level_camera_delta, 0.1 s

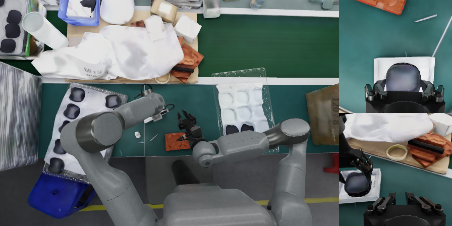R 111 1021 88, -26 73 63, 92 0 38, 23. L -38 1080 105, 0 100 0, -90 0 -43, 77. Camera 1128, 5 100 8, 100 -5 0

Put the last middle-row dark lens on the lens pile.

R500500500500500500501 L499501501500500500512
